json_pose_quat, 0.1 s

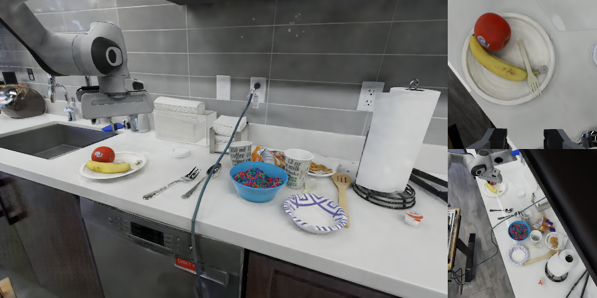R 467 322 187, 0 1 -100, 93 -36 0, 30. Camera 137 -371 400, 72 58 -38, 64 -77 1
{"arm": {"position": [0.467, 0.322, 0.187], "rotation": [0.005, -0.824, -0.567, -0.005], "gripper": 0.030}}

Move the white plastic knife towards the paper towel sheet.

{"arm": {"position": [0.489, 0.363, 0.163], "rotation": [0.001, -0.775, -0.632, -0.001]}}
